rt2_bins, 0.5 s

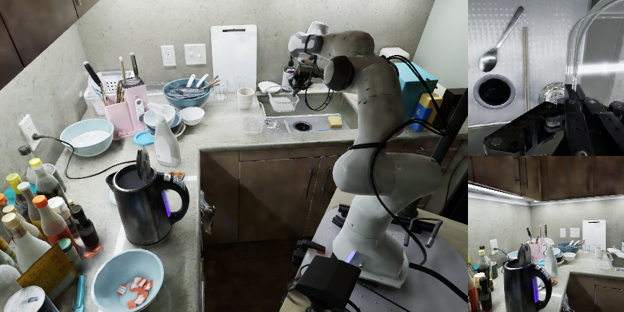R 461 -645 291, 19 5 -98, 80 57 18, 4. Camera 51 690 984, 39 -68 -62, -87 -49 0

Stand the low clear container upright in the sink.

0 129 129 79 128 128 128 255
